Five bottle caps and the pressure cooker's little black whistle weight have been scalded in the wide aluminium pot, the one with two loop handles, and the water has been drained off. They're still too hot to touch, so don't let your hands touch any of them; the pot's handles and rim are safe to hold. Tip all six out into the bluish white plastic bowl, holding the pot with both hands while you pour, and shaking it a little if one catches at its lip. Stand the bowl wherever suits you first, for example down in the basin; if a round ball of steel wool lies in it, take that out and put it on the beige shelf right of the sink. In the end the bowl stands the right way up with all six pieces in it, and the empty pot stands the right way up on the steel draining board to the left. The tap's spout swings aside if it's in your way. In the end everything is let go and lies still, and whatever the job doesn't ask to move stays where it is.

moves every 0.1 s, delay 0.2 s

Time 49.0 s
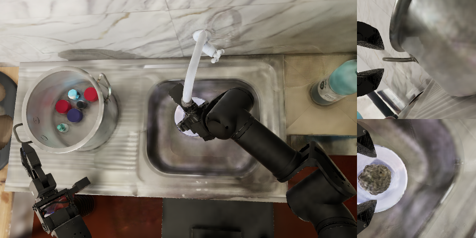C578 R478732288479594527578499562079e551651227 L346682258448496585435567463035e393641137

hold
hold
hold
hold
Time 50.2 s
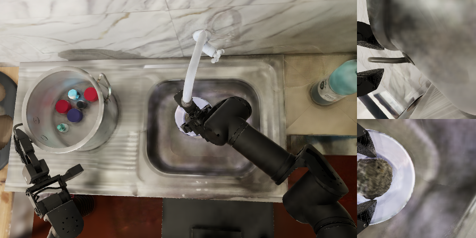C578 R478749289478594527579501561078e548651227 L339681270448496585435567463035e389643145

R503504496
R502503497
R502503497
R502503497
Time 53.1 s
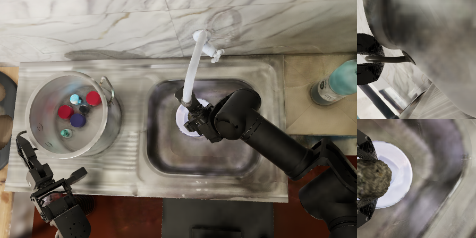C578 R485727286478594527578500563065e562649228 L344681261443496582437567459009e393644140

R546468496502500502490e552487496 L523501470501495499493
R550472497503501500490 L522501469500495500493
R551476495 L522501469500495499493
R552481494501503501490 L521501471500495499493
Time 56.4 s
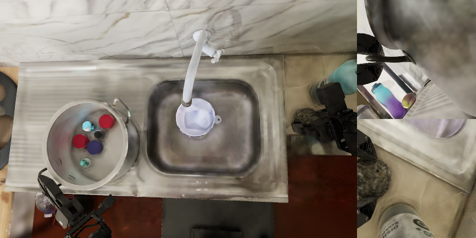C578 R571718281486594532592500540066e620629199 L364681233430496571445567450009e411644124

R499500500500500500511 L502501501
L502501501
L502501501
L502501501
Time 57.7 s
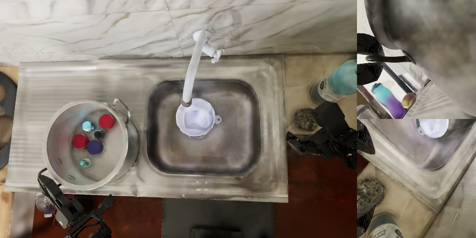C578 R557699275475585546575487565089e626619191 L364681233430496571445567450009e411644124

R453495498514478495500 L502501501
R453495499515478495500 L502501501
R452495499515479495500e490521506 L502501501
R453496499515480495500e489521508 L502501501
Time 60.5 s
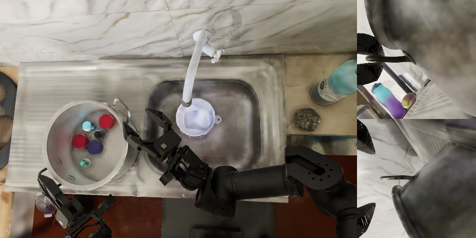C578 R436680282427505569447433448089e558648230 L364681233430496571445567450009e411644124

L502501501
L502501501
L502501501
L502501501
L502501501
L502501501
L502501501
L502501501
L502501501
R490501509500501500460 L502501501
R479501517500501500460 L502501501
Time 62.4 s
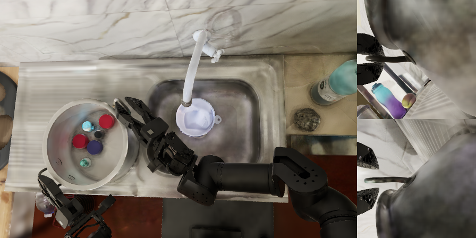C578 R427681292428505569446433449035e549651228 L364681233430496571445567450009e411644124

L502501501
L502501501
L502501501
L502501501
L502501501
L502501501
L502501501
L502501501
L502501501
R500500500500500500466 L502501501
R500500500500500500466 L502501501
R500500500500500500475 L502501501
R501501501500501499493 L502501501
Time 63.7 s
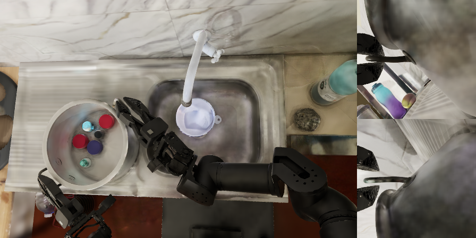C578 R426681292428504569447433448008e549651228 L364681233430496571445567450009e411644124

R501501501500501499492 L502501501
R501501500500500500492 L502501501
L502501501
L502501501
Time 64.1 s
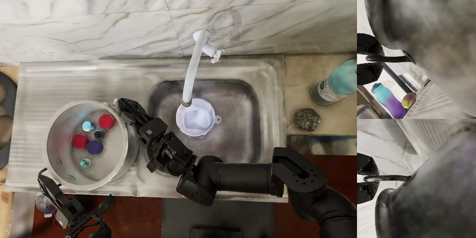C578 R426681292428505569446433449009e548650228 L364681233430496571445567450009e411644124

L502501501
L502501501
L502501501
L502501501
L502501501
L502501501
L502501501
L502501501
L502501501
L502501501
L502501501
R504492501 L505493501500500499492
R509483501 L509484501499499499492
R523475501498504498492 L517478510497503498492
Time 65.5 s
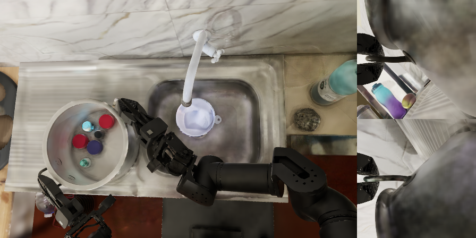C578 R427681292428505569446433449009e551650229 L364680233430496571445567450009e411642123

R532466499498507498492 L519471516498507497492
R541464499497509498492e537492504 L522469524497510497492
R547471498495511498492e538495499 L525474529496512497492
R550474498494513499492 L528476532496513497492
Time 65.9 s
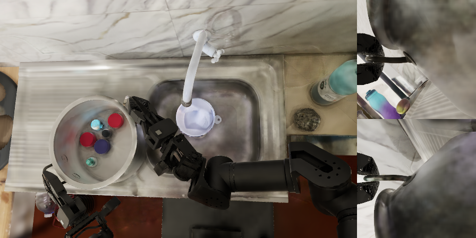C578 R441674292436514576437435459009e562646231 L374674239437506577445566450009e407637121

R549474498494513498492 L529477533495513496492
R550475498494512498492 L531478535494513496493
R550477498493512498492e529492496 L533479536493514497493
R548485497491512498492e525495493 L533487534491513496493
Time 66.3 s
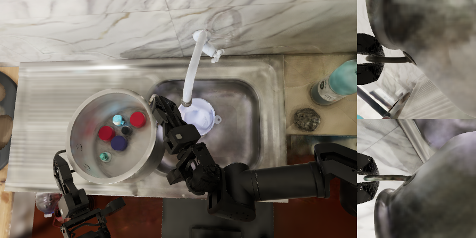C578 R464670291453527584426435480009e575643231 L387669252453519587440565454009e396629125

R545492497490512498492 L532493532490512496493
R543496497489511498492 L533497531489511497493
R542497497488511498492 L533497531489511497493
R541496498488511499492 L533496532489511497493
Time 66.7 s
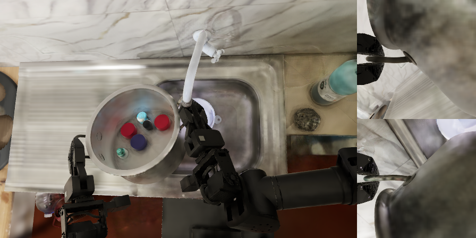C578 R484671288471544585421439504009e585641229 L402670264471538588436561453009e384624136

R539497498488511499492 L533496532489511498493
R533499497487509499492e514496494 L529497527488509499493
R527502495486508500492e512496495 L524499521488507499493
R522505493485507500492 L519501516487506500493
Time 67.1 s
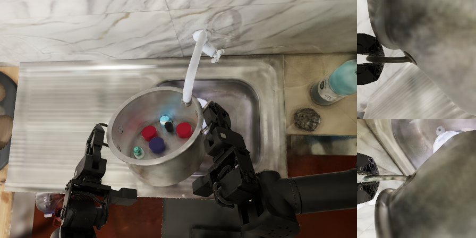C578 R501674285485563576420447529009e592637227 L416675273487558581432554450009e374622154

R518507493485505500492 L516504512486505500493
R516506494485504501492 L515504511486505500493
R516506493484504501492 L515506511485504500493
R516507492484505500492 L514506511485504501493
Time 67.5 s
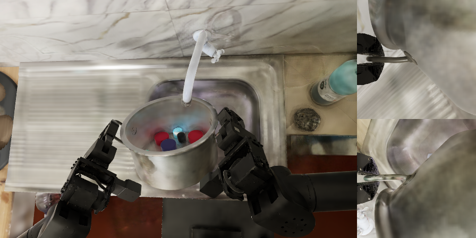C578 R510681280492580559423458548009e596635226 L425680275495576565429543444009e369613175

R514507493485505501492 L513505511486505502492
R513508493485504501492 L513506509485506504492
R515508494485504501492e508487502 L515507511485505503492
R513510497484504502492e507486504 L514508513485504502493
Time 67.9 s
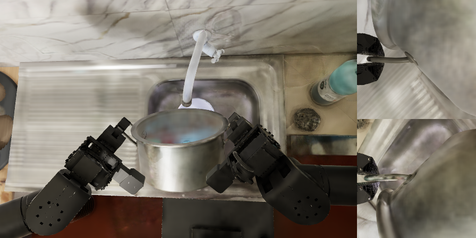C578 R517687275496593536426473562009e599632225 L432686275499590543425528440009e371592200

R512511500484504502492 L512510515485503502493
R507512506486502501492 L507512517486502502493
R503513510487501501492 L504513517488501502493
R500512511489501501492 L500512516489499502493
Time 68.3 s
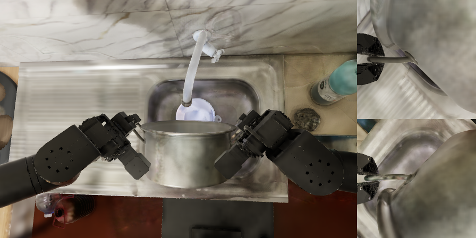C578 R523694272496599512429489570009e600629226 L437693276500598520421512439009e380583217

R499510511490501501492e491492512 L499511515490499502493
R498509511491501501492e490490513 L498510515492499502493
R499508511493500501492 L498510514493499502493
R498510510493500501492 L498511512492499502493
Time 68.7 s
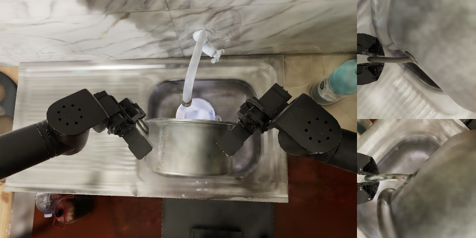C578 R523700275495600495430500571009e597628229 L438699280499600504421501439009e388583228

R498510509492500501492 L498512512492499502493
R498508510492500501492 L498509511492499502493
R499505509492500501492e485493513 L499506511492499502493
R499503509492500501492e484491514 L499505511492499502493
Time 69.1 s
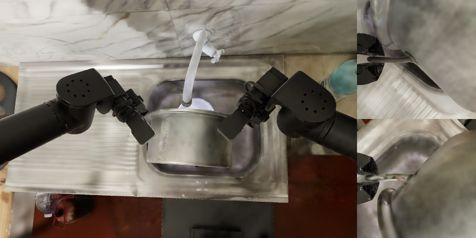C578 R523705277494598483430508571009e592628233 L438704282497600491421493439009e395587235

R499503510492500500492 L499506511492499502493
R498502507493500500492 L498504509493499502493
R498501505494500500492 L498502507493499502493
R498499504494500500492 L499501506493499501492
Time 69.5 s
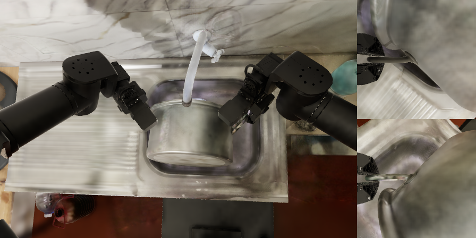C578 R523708279493595471430516569009e586627237 L438707284496598479421484441009e402592241

R498499505494500501492e484492511 L499501506494499501493
R499500505493500501492e483490511 L499501506494499501492
R500499505494499500492 L500501506494499501492
R499499504495499499492 L499501506495499502492
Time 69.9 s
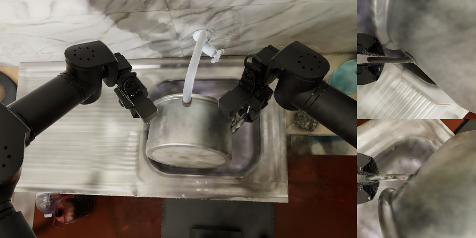C578 R523709279492592461430522568009e580626240 L438708284496595469421478443009e408597244

R499499503496500500492 L499500505496499502493
R498499502497500500492 L499499505497499501492
R498500502497500500492e487493506 L499500504497499501492
R498500503497499500492e484493507 L498499505497499501492
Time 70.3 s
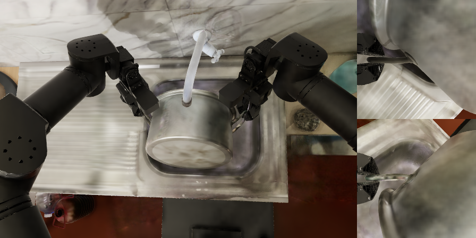C578 R523709279492589455430527566009e574625242 L438709285495592462421473444009e413603246

R500498505497499499492 L500500505497499501492
R500499504497499500492 L500499505496499501492
R499500504496500500492 L500500506496499501492
R499500504496500500492 L499500506497499501492
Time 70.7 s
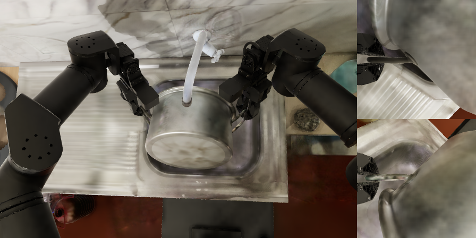C578 R523710280492586450429530564009e567625243 L438709285495590457422470446009e417608247

R498500504497500500492 L499500506497499501492
R498499503 L499499505
R499499502 L499500504
R498497501 L499498502
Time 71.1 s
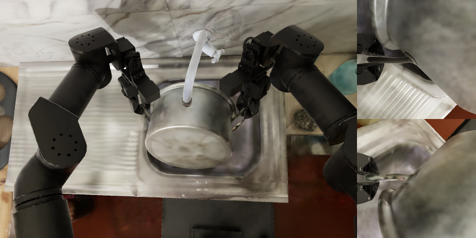C578 R523711281491584446430533563009e560626244 L438710286495588453422467447009e423615248

R498497501 L498497502
R498497501e495496502 L498497502
R498497502 L498497503
R499498502 L499498503
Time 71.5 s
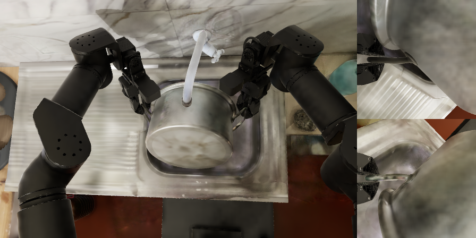C578 R523711281491584446430533563009e559626244 L438710286495588453422467447009e424616248

hold
hold
hold
R501487512 L501487512501500500492
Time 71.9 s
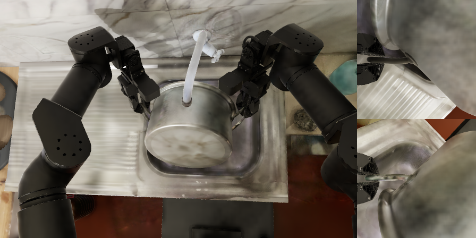C578 R523710281492584446429533563009e557625244 L438709287494588453422467447009e425616248

R501474525502500500492 L502474525503500500492
R501494507499502500492e481498500 L501495508500500500492
R501520483494501500492 L501523481495499500492
R500505496498500500492 L500506494498500500492
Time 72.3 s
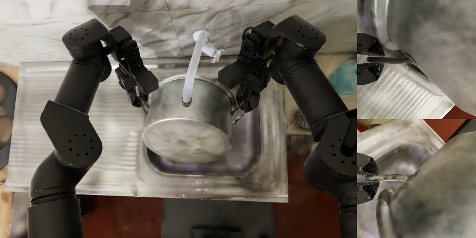C578 R523704286492585448429532563009e550624245 L438704292494589455422468446009e430619248

R500474526506500500492 L500473524506500500492e504487504
R499489512502500500492 L499488511503500500492
R498523479493500501492 L498524478494501501492
R499511490496500500492 L499512488497501500492
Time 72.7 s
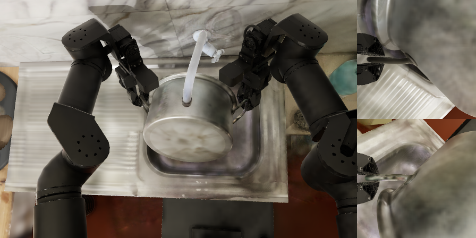C578 R523703287492586449429531564009e549623245 L438702294495590456423468445009e432620248

R501477524505500500492 L501477521506501500492
R500489512502500500492 L500488511503500500492
R498523479493500501492 L498523478494500500492
R499511491497500500492 L499512489497501500492
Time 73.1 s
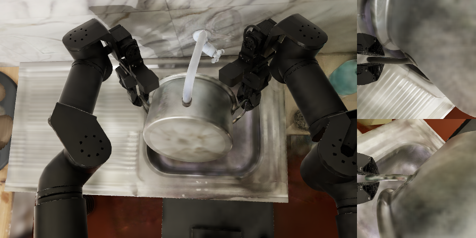C578 R523703287492586449429531563009e549623245 L438702294494589456423468445009e432621248

R501477524505500500492 L501477522506501500492
R500489512502500500492 L500488511503500500492
R499523478493500501492 L499523477494500500492
R500511490496500500492 L500511489497500500492
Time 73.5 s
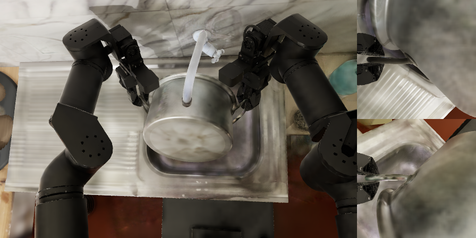C578 R523703287492586449429531563009e549623245 L438702294494590456422468446009e432621248

R501477524505500500492 L501476522506501500492
R500489513502500500492 L500488511503500500492
R499523479493500501492 L499523478494500500492
R499513477498500500492 L499513475499501499492
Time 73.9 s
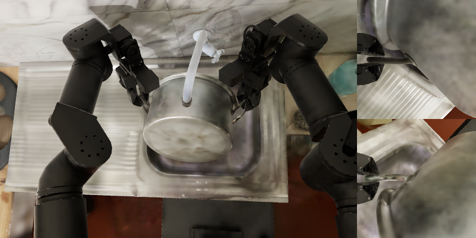C578 R523703287492586449429531563009e552624245 L438702294494589456423468445009e430618248

R499480497509500500492 L499480495509501499492
R498463501516499500492e595474496 L498459500516501498492e425406491
R498465490519498499492e584472490 L498462489518501498492e429419478
R499469482521498499492e574472484 L500467481520502498492e433431467
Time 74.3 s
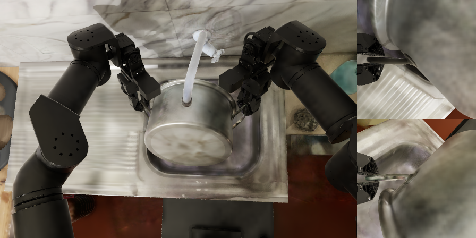C578 R523704283492587451431530566009e568622243 L437704289494591459423470444009e418606246

R501471480522498499492e563472482 L501468479522502497492e440441460
R501482485514498499492e536483488 L501479483514502498492e463465471
R500493491504498500492 L500491488504501499492
R501501498 L501499497
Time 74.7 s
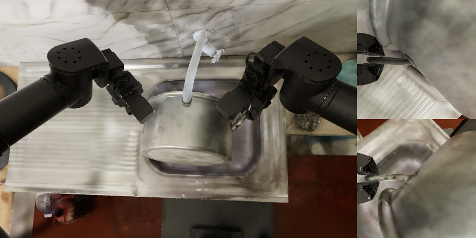C578 R522694278493597475430513570009e589615240 L437694284496598482422486439010e400586238

hold
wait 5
R500493497507500499492 L500492496507500499492
R500485494514500499492 L500484493514500499492
R499480493517499499492 L499480492517501499492
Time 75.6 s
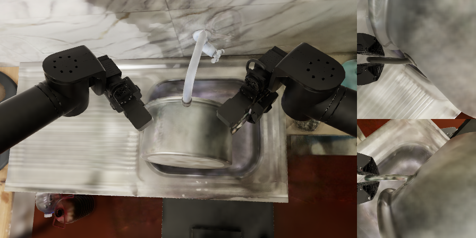C578 R523694277494597478431511571009e593613238 L437693283496599487422489438009e394582233

R498481494518499499492 L498481494517501498492
R494484499518500498492 L494485501517501498492
R492487504518500498492 L492487508518501498492
R491488507518501498492 L491489512518501498492
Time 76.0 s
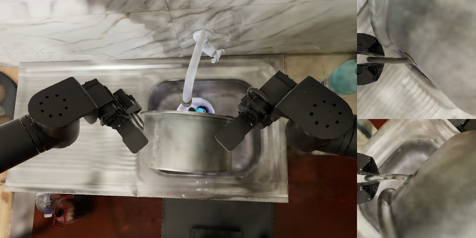C578 R522686276495600504431494572009e598609235 L436686282498599512421506439009e384579221

R490489507517501498492 L490490513517501498492
R489490507517501498492 L490491513517501498492
R490490507517501498492 L490490514517501498492
R490490507517501498492 L490491513517501498492
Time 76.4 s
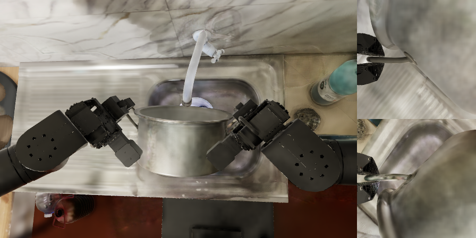C578 R518682280498595530433476570009e596608237 L433681288501593538419523445009e376583210

R489490508517501498492 L489490514517501498492
R489490507517501497492 L489491513517501497492
R490490507517501497492 L490491514517500497492
R490490507517500496492e461492516 L489491513517500496493
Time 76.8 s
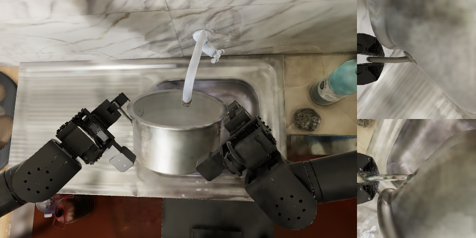C578 R514677284501585553434461564009e587605242 L430676295505580560418538456009e370593199

R488489508517500496492e454492515 L488490513517500496492
R484493508515498497492 L483492505515497497492
R482494509514495497492 L479493497513495498492
R479496508512493498492 L475495489511492497492
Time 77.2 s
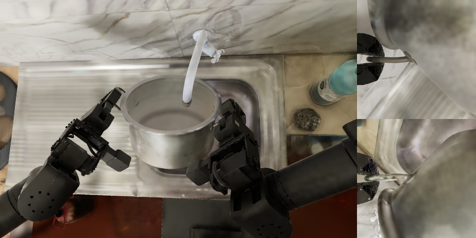C578 R510672287505570572433449554009e573604247 L425672299508563577419550468009e368607184

R476496508511492498492 L472494485511491497492
R473496508511491499492e495521498 L470494481511490498492
R471497508511490500492e502528495 L469494478512489499492
R477499506508493501492 L476496482509491499492
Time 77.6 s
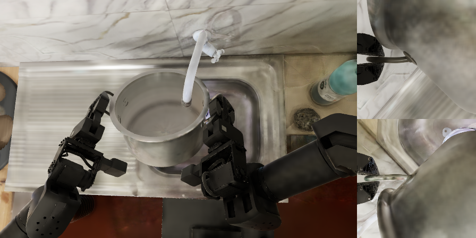C578 R501670291497556583426443536009e566607248 L415671293500550587424557467009e371622165

R476497505508492501492 L476497481508491500492
R471495507510490501492e502523494 L472495479510490501492
R476497505508492500492e507526492 L477498481508492500492
R476498505508493502492 L478498481508492500492e520511471
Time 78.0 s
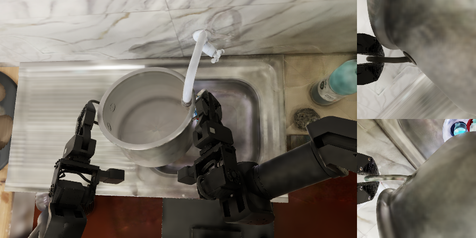C578 R490669293486544589423439518009e566615247 L405669285488537592428561466009e377627150

R469494508510491503493 L473495478511490501492
R475496505508493502493e501521492 L478498481508491501493
R474497504508493502492e504525490 L479499480508491501493
R468495507510491504492 L475495478511490502493
